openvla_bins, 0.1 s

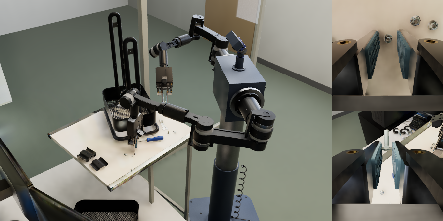R -6 -46 1914, 4 94 -34, -100 3 -2, 11. L -173 198 1888, -6 81 59, -37 53 -76, 20. Camera 1251, 0 -83 -56

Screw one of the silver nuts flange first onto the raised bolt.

128 128 128 128 128 128 0 128 128 128 128 128 128 66
